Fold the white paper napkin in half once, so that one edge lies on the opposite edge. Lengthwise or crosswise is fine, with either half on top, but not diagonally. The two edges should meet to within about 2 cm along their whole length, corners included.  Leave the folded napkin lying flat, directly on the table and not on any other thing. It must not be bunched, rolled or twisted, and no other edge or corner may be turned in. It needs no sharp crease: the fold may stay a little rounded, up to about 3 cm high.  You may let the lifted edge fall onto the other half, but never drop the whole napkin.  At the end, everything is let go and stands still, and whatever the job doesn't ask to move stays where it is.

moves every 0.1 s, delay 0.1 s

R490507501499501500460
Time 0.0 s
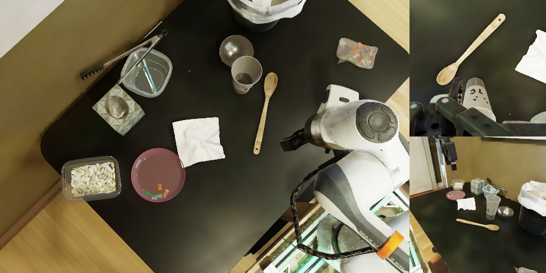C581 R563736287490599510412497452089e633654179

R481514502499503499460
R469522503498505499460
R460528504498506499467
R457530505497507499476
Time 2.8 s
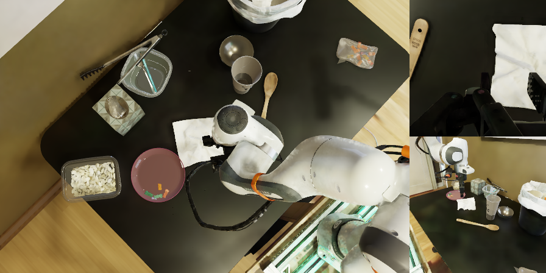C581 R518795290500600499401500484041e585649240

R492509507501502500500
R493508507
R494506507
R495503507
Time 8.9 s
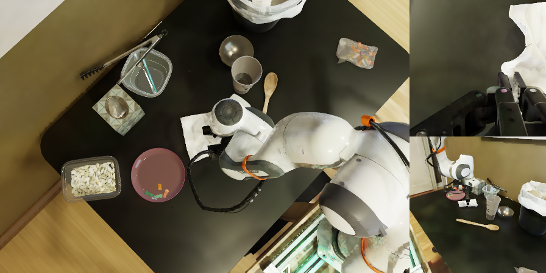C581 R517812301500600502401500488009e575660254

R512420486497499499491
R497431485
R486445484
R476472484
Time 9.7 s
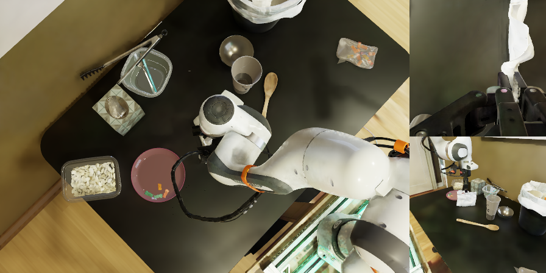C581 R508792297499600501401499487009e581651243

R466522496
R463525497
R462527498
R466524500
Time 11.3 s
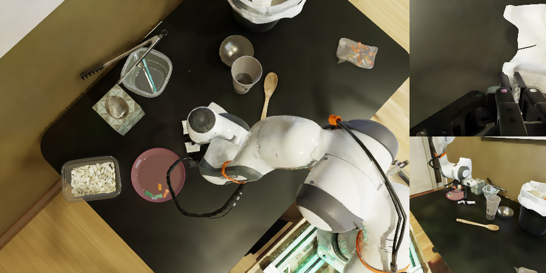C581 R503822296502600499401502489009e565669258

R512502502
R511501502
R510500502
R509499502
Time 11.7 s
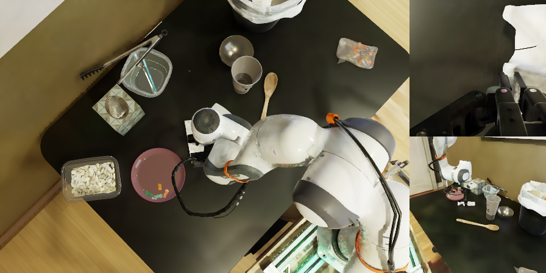C581 R505826296502600499401502489009e564670259

R509499502
R509498502
R508496502
R506494502
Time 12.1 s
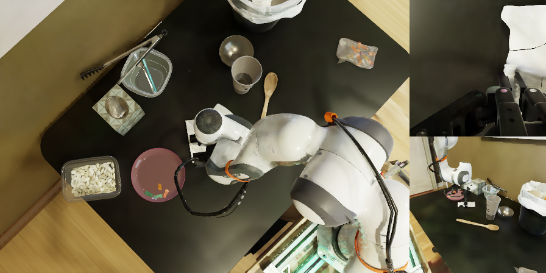C581 R507828296502600499401502489009e564671260

R505492501
R505492501
R505492501
R505492501
R505492501
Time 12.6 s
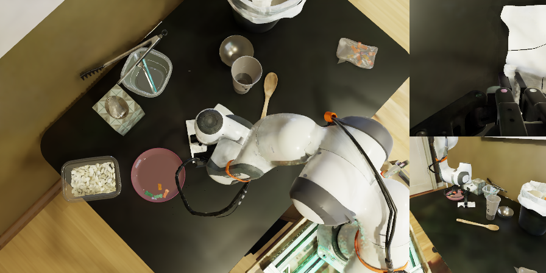C581 R507828296501600499401501488009e564671260

R505492501
R503492500
R501493499
R499495498
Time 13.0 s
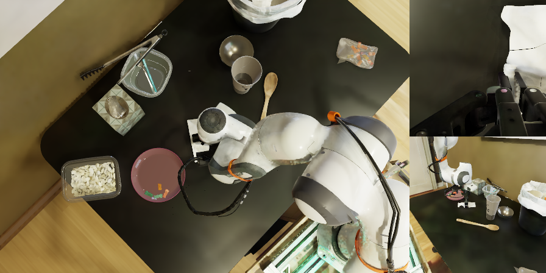C581 R509827297501600500401501487009e565670260

R499498498
R499500498
R499501498
R499502499
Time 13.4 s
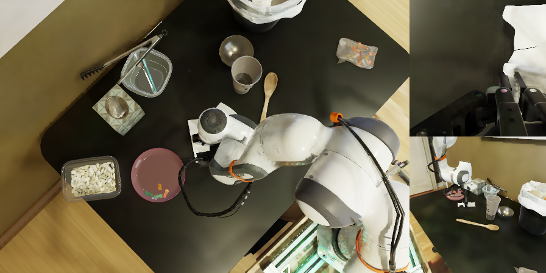C581 R509826297501600500401501486009e565669259

hold
hold
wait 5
R499501501500501500540
R499500501500501500540
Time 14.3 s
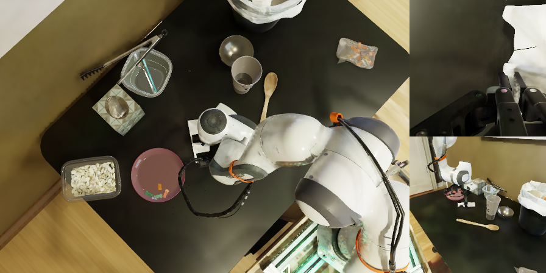C581 R509826296501600500401501486010e565669259

R499497501500501500540
R499493501500501500540
R500475499500501500540
R500456496500501500540
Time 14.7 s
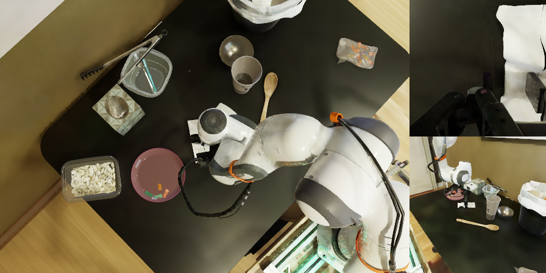C581 R508826296500600500401500486042e566668259

R502436492500501500540
R505421487499501499532
R509414482499500499523
R512412478499499499514
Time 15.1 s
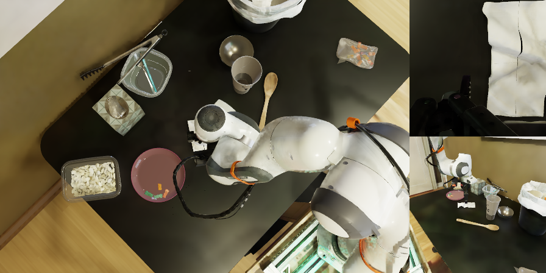C581 R506812296500600500401500487079e572661253

R513436481499499499505
R513461485
R512483489
R510496492
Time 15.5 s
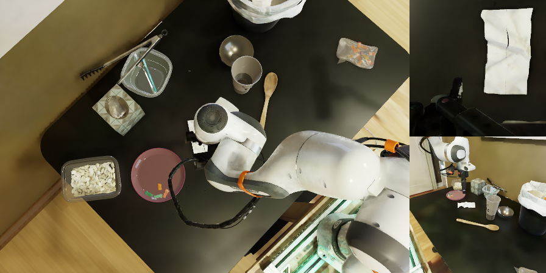C581 R507793293500600501401500487088e580652243

R507500494
R504498496
R501496498
R499495499
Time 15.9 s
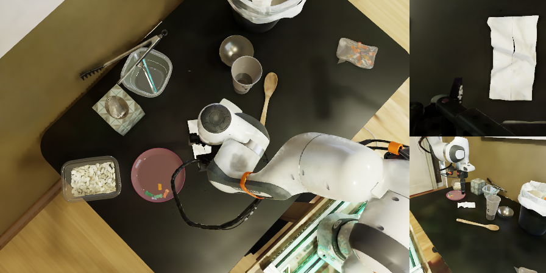C581 R509794291501600499401501487088e581651242

R499495499
R499497500
hold
hold
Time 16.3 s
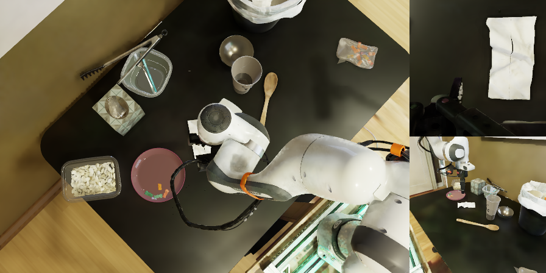C581 R509792291501600499401501486088e582650241

hold
hold
hold
hold
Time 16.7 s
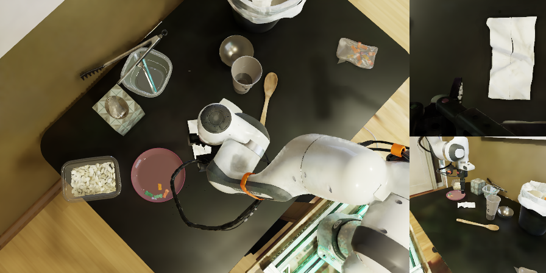C581 R509792291501600499401501486088e582650241

hold
hold
hold
hold
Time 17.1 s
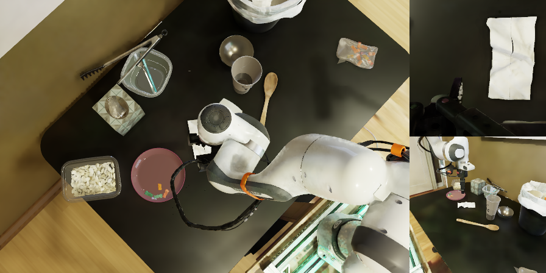C581 R509792291501600499401501486088e582650241

hold
hold
hold
hold
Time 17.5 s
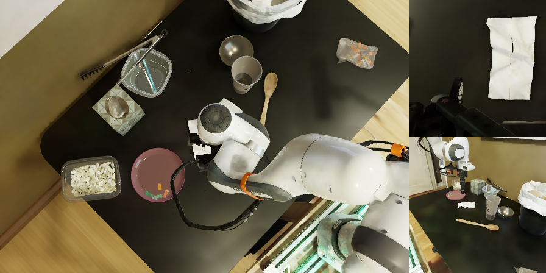C581 R509792291501600499401501486088e582650241

done
